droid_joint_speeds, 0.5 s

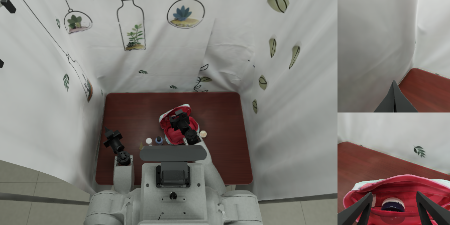R joints 9 -11 21 113 -5 -34 3, 537 -30 144, 83 40 -40, 43 -90 1, 65. L joints -30 1 4 -126 3 11 -32, 430 360 217, 83 56 -7, 56 -83 -4, 0. Camera 5 10 1346, 41 0 -91, -2 -100 -1

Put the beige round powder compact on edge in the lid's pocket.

[0.39, -0.41, 0.04, 0.36, 0.24, 0.45, 0.01, 0.67, 0.00, 0.00, 0.00, 0.00, 0.00, 0.00, 0.00, 1.00]
